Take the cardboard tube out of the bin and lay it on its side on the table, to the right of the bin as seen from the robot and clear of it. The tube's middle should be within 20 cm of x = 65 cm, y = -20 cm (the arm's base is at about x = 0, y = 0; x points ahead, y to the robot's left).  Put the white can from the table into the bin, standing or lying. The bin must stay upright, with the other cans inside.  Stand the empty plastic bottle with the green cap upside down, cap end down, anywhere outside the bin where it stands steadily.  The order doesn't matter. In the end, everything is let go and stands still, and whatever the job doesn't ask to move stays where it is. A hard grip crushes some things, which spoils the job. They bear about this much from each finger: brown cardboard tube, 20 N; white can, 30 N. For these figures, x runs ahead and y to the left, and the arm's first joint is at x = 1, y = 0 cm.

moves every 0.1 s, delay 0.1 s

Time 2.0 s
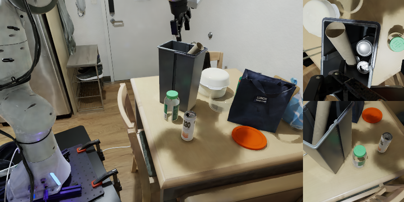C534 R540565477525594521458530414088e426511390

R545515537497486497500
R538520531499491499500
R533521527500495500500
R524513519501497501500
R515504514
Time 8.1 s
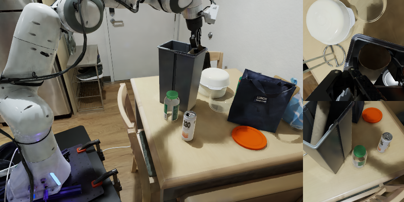C534 R558585491527595517466526410052e443528408

hold
hold
hold
R499500501501499500493
R499500501501499500493
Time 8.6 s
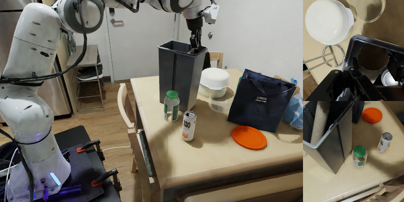C534 R558585490526595517466526410047e443528408

R499500501501499500495
hold
hold
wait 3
R497495501
R494489500
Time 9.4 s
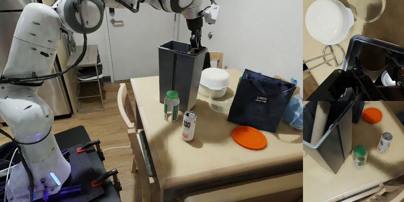C534 R558585490526595518466526410045e443528408

R494479494501501501500
R493470488502502502500
R495462478504505505500
R497457469506507507500
R499457462508510509500
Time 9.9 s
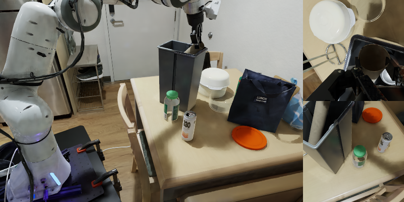C534 R558576487524595521463529412045e443525405

R500458459509511510500
R498462454512514512500
R497464450514516514500
R495467444517519515500
R492469439518521516500
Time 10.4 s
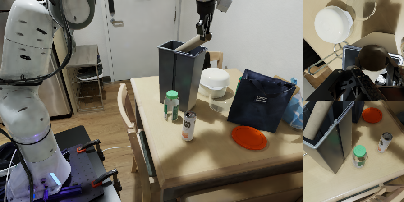C534 R561561470517593534446537424045e442520395

R486475435519523515500
R481479434519524514500
R477485439516524512500
R476489445515523510500
R478494458512519508500
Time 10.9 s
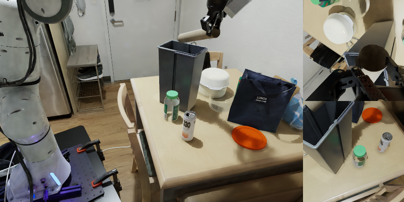C534 R560550445516584551422543454045e435512382

R480497467510516506500
R484501480506511504500
R487504489503507503500
R490505495502505503500
R493505498501504502500
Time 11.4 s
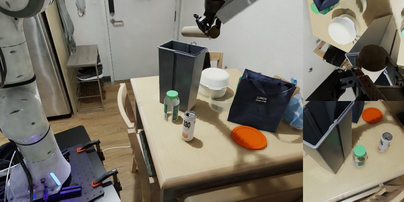C534 R556549439518582555417543464045e428508376

R495504499501503502500
R495503499500503501500
R495502499
R496501500
R497500499
